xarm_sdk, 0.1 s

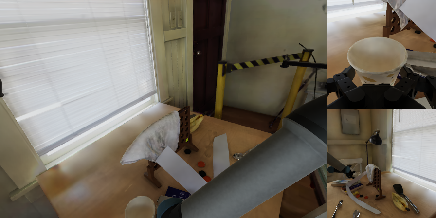R 724 138 69, 24 -88 -42, -97 -26 0, 85. Camera 567 374 581, 20 -86 -48, -98 -17 -10
arm.set_servo_cartesian([724.3, 138.4, 68.8, 179.9, -65.1, -74.8])
arm.set_gripper_position(846)

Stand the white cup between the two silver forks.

arm.set_servo_cartesian([724.6, 134.0, 102.5, 179.6, -65.2, -74.7])
arm.set_gripper_position(850)
